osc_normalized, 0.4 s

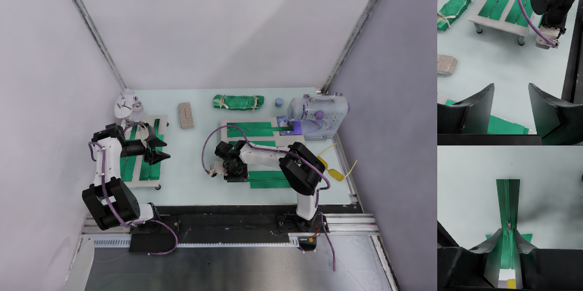R 201 -67 25, -1 4 -100, 100 1 -1, 16. L 247 246 212, 33 -88 -35, -94 -35 1, 54. Camera -183 19 958, 51 2 -86, 0 -100 -2

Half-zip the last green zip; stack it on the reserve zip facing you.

[0.002, -0.018, -0.057, 0.000, 0.000, 0.000, 0.64, 0.000, 0.000, 0.000, 0.000, 0.000, 0.000, -0.24]
